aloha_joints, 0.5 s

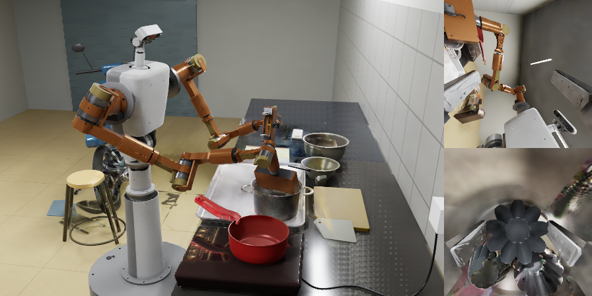R joints 158 -112 -45 -61 -12 101 -81, 613 -93 55, 9 43 -90, 98 -19 1, 64. L joints 51 95 -95 -88 -102 70 -25, 480 121 279, 0 -96 27, 0 27 96, 84. Camera 940 -1679 848, -32 88 -34, 94 34 0
[0.889, 1.657, -1.653, -1.532, -1.785, 1.213, -0.433, 1.00, 2.753, -1.955, -0.781, -1.061, -0.217, 1.761, -1.410, 0.76]

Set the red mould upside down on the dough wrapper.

[0.889, 1.657, -1.653, -1.532, -1.785, 1.213, -0.433, 1.00, 2.741, -1.921, -0.862, -1.334, 0.057, 1.902, -1.153, 0.72]
